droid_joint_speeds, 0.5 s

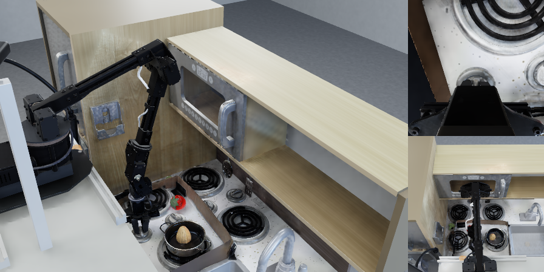R joints 3 74 35 0 -20 -73, 171 1 26, -1 -2 -100, 97 -25 0, 9. Camera -126 -764 810, 45 71 -54, 85 -53 0

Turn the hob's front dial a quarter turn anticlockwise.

[0.02, -0.06, 0.03, -0.01, 0.01, 0.06, 0.49]
